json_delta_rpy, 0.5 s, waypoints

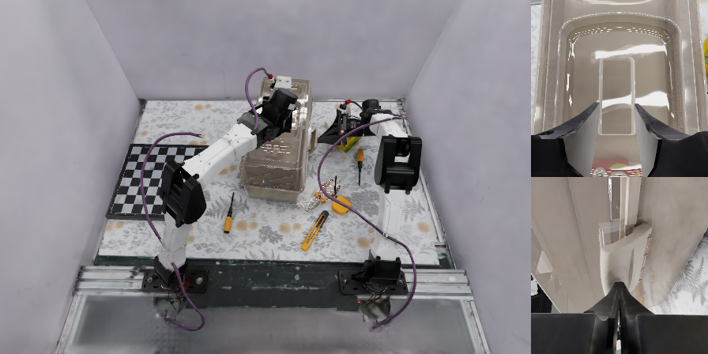R 463 -167 123, 13 96 -24, -2 -24 -97, 0. L 461 -19 222, 84 -11 -53, -13 -99 1, 37. Camera -190 -3 947, 52 3 -86, 1 -100 -2

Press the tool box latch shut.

{"right": {"position": {"x": 0.7, "y": 8.0, "z": -2.9}, "rotation": {"roll": -0.7, "pitch": 0.3, "yaw": 0.0}}, "left": {"position": {"x": -10.7, "y": -2.4, "z": -27.8}, "rotation": {"roll": 2.2, "pitch": 4.3, "yaw": -1.2}, "grip": 0.00}}
